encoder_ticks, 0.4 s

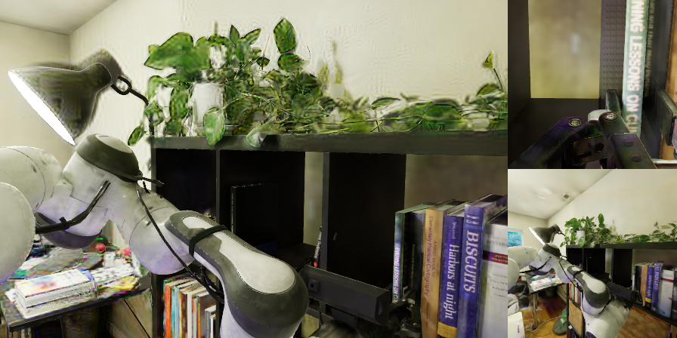R joints 51 84 -62 -137 -152 90 64, 611 -235 93, 98 -6 18, -7 -100 2, 30. Camera 23 -448 346, 72 69 -7, 70 -72 1
2624,3001,1339,490,323,3077,2780,30

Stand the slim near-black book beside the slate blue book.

2626,3001,1337,488,328,3071,2781,30
